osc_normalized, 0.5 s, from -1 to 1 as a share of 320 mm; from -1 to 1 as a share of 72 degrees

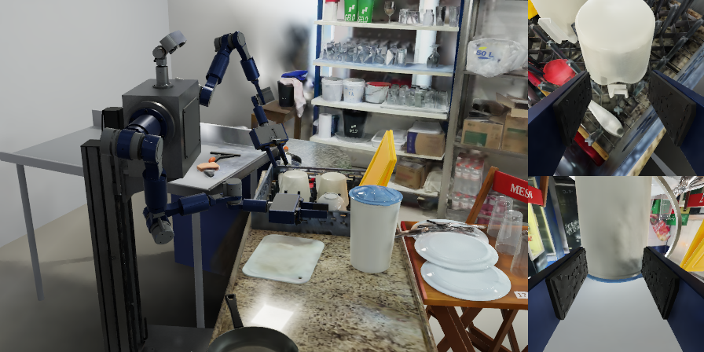R 540 -73 179, 100 -8 0, 8 100 0, 50. L 351 494 148, 42 -49 -77, -77 -64 -1, 50. Camera 521 -1774 918, -10 93 -34, 99 11 0

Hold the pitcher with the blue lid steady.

[0.142, 0.162, -0.012, -0.004, -0.015, 0.125, -0.16, 0.000, 0.000, 0.000, 0.000, 0.000, 0.000, -0.17]
